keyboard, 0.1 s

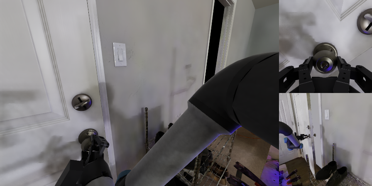R -178 260 298, -49 0 87, 53 -79 30, 50. Camera 466, -1 26 97, 100 4 0

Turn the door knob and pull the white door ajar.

> d2 s5 k1 j2 x40
